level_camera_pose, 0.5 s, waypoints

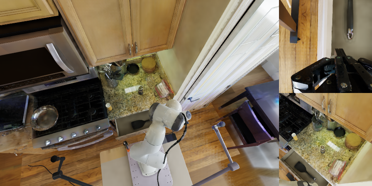R 298 1406 351, -33 94 8, -29 -19 94, 4. Camera 1400, 0 90 44, 100 0 0
R575852338467594508471481594004

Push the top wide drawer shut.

R592856331450586507472476593000
